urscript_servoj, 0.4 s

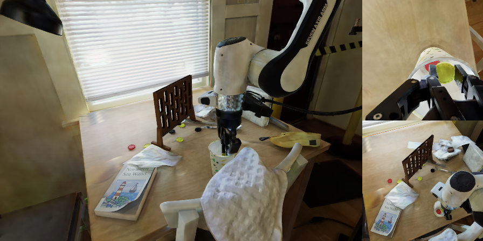R joints -4 32 32 -129 -35 151 1, 449 274 90, -1 0 -100, -82 57 1, 29. Camera 169 731 501, 64 -60 -47, -71 -70 -6
servoj([-0.0734, 0.5553, 0.5566, -2.2439, -0.6107, 2.6336, 0.0237])
rq_move(170)

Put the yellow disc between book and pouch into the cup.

servoj([-0.0569, 0.5721, 0.5428, -2.2091, -0.6157, 2.6254, 0.0235])
rq_move(255)
